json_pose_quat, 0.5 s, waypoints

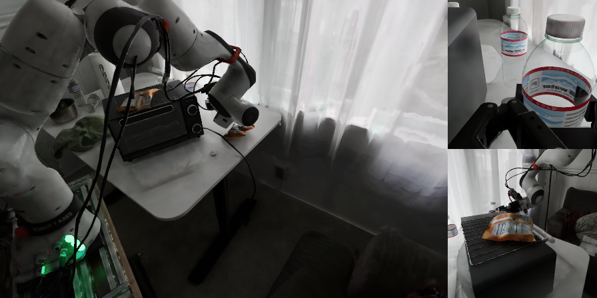R 671 258 146, 20 95 -23, 98 -20 0, 60. Camera 168 -574 640, 41 65 -63, 81 -58 -7
{"arm": {"position": [0.671, 0.258, 0.146], "rotation": [0.392, -0.607, -0.495, -0.483], "gripper": 0.060}}

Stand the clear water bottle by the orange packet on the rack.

{"arm": {"position": [0.666, 0.260, 0.156], "rotation": [0.400, -0.597, -0.496, -0.487], "gripper": 0.019}}
